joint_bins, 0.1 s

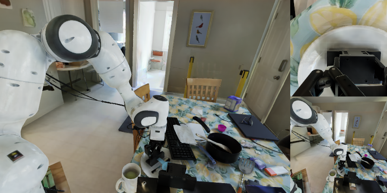R joints 25 25 -25 -130 21 151 73, 532 -27 47, 0 0 -100, 100 0 0, 54. Camera 91 -407 655, 61 67 -41, 76 -65 6

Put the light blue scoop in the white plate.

128 129 128 128 128 129 127 61
